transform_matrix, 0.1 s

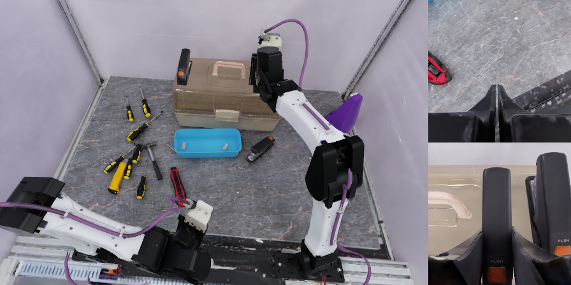R 559 -133 266, 94 1 -35, 1 -100 0, 29. L 89 21 113, 82 -38 -42, -43 -90 -2, 0. Camera -127 -19 854, 55 3 -83, 7 -100 1
right matrix: 0.353 0.009 0.936 0.559 0.004 -1.000 0.008 -0.133 0.936 0.001 -0.353 0.266; gripper: 0.029
left matrix: 0.374 -0.430 0.822 0.089 -0.201 -0.903 -0.381 0.021 0.905 -0.023 -0.424 0.113; gripper: 0.000

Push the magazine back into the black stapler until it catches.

right matrix: 0.329 0.009 0.944 0.567 0.004 -1.000 0.008 -0.134 0.944 0.002 -0.329 0.265; gripper: 0.000
left matrix: 0.343 -0.421 0.840 0.091 -0.172 -0.907 -0.385 0.024 0.924 -0.012 -0.383 0.117
